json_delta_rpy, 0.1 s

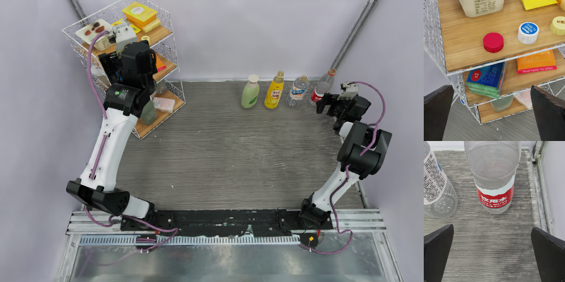R 493 -479 124, 96 0 -28, 0 -100 -2, 87. L 385 312 452, 84 52 -17, 52 -85 -4, 86. Camera -180 43 959, 50 1 -87, 0 -100 -1

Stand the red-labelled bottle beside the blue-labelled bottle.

{"right": {"position": {"x": 0.2, "y": 0.1, "z": 0.5}, "rotation": {"roll": -0.2, "pitch": 0.0, "yaw": 0.1}, "grip": 1.00}, "left": {"rotation": {"roll": -0.1, "pitch": 0.2, "yaw": 0.0}, "grip": 1.00}}
